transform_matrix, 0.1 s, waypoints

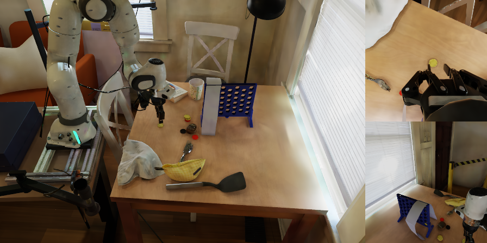R 373 143 45, -1 1 -100, -25 97 1, 48. Camera 457 -1002 1009, 2 76 -65, 100 -4 0
matrix: -0.968 -0.252 -0.008 0.373 -0.252 0.968 0.005 0.143 0.006 0.007 -1.000 0.045; gripper: 0.048

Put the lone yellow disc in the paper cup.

matrix: -0.966 -0.259 -0.003 0.374 -0.259 0.966 0.004 0.138 0.002 0.005 -1.000 0.045
